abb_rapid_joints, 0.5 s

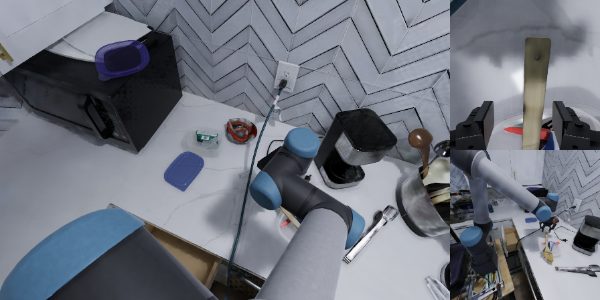R joints -195 -76 113 -126 -90 -78, 534 -7 109, 0 0 -100, 88 -47 0, 45. Camera 157 12 827, 53 24 -81, 41 -91 0
MoveAbsJ [-195.3,-76.4,112.6,-126.4,-90.0,-77.5], vmax, fine, tool0;
g_MoveTo 44.9;

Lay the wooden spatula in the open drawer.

MoveAbsJ [-195.6,-72.9,112.3,-129.1,-90.1,-73.9], vmax, fine, tool0;
g_MoveTo 44.6;
